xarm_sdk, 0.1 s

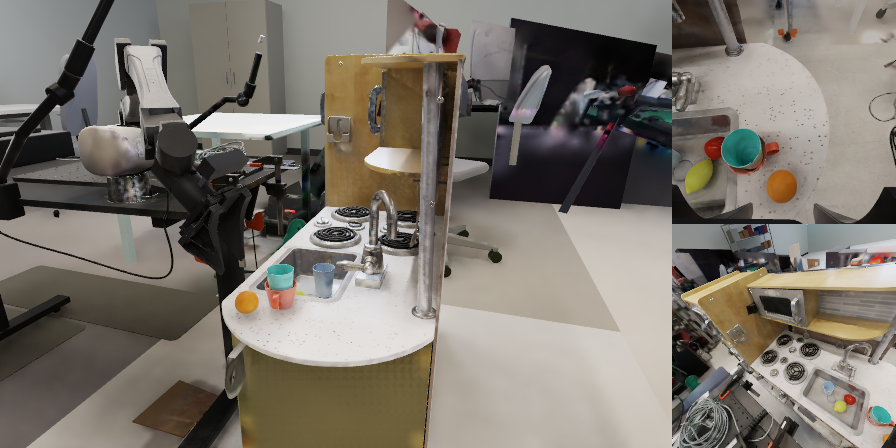R 499 -369 96, 73 -4 -68, -6 -100 0, 56. Camera 884 -943 389, -30 90 -32, 95 32 0
arm.set_servo_cartesian([498.7, -368.6, 95.9, -179.6, -47.0, -3.8])
arm.set_gripper_position(647)

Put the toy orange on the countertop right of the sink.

arm.set_servo_cartesian([495.6, -367.1, 106.2, -178.5, -47.0, -3.8])
arm.set_gripper_position(646)
